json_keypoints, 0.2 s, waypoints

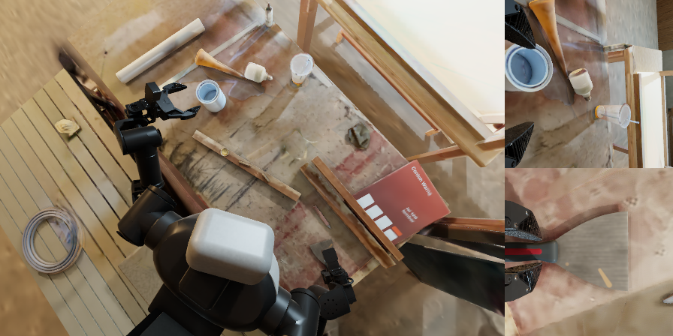R 67 -389 16, -4 -4 -100, 77 -63 0, 30. L 378 454 238, 76 -28 -59, -37 -93 -3, 92. Camera 251 -31 1166, 1 15 -99, 54 -84 -12
{"right": {"points": [71.6, -384.0, 135.4, 47.1, -373.4, 15.8, 86.1, -405.3, 15.5]}, "left": {"points": [287.3, 487.5, 309.2, 357.1, 401.4, 236.5, 398.9, 505.7, 240.2]}}

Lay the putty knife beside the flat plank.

{"right": {"points": [74.4, -382.6, 141.6, 61.6, -381.5, 21.9, 77.1, -394.2, 21.8]}}
